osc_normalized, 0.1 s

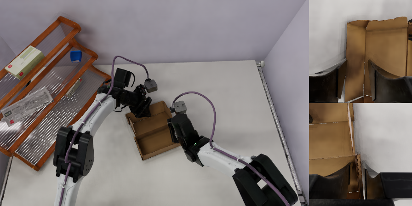R 398 -103 21, 72 16 -67, 25 -97 5, 27. L 489 17 31, 10 -75 -65, -91 -34 25, 48. Camera 58 13 918, 46 -3 -89, -4 -100 1

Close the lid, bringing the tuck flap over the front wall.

[0.000, 0.000, 0.000, 0.000, 0.000, 0.000, 0.36, -0.002, 0.001, -0.001, 0.002, 0.005, 0.000, -0.11]
